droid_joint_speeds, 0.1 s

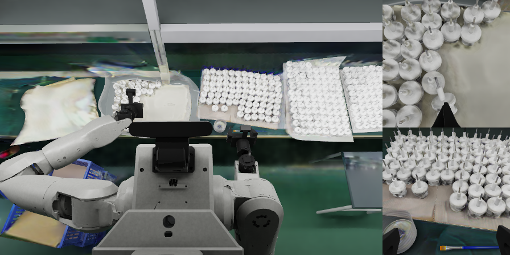R joints 43 -5 -6 133 -7 -25 1, 365 -270 125, 91 -1 -42, -1 -100 0, 89. L joints 24 65 -58 -123 92 20 -54, 493 235 113, 65 -3 -76, -5 -100 0, 0. Camera -31 -48 1257, 34 1 -94, -1 -100 -1

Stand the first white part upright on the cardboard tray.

[0.00, 0.00, 0.00, 0.00, 0.00, 0.00, 0.00, 0.01, -0.05, 0.00, -0.03, -0.02, -0.16, -0.13, -0.01, 1.00]
